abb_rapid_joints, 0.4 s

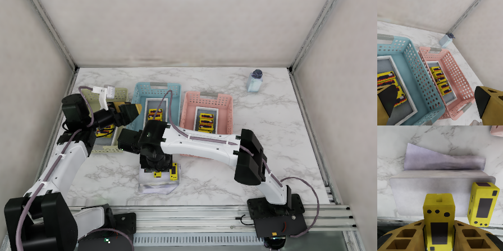R joints 71 126 119 -80 -1 72, 152 111 116, 1 6 -100, -6 -100 -6, 25. L joints 3 72 43 5 56 -18, 341 171 239, 53 -82 -22, -59 -54 60, 81. Camera -118 41 856, 50 -7 -86, -11 -99 1
T_ROB_R: MoveAbsJ [70.7,126.1,119.0,-79.8,-0.5,72.2], vmax, fine, tool0;
T_ROB_R: g_MoveTo 24.5;
T_ROB_L: MoveAbsJ [2.5,72.1,43.3,5.5,55.7,-18.2], vmax, fine, tool0;
T_ROB_L: g_MoveTo 81.4;

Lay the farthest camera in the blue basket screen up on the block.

T_ROB_R: MoveAbsJ [70.6,130.9,118.4,-79.2,-0.3,72.2], vmax, fine, tool0;
T_ROB_R: g_MoveTo 17.2;
T_ROB_L: MoveAbsJ [2.5,72.1,43.3,5.5,55.7,-18.3], vmax, fine, tool0;
T_ROB_L: g_MoveTo 81.6;
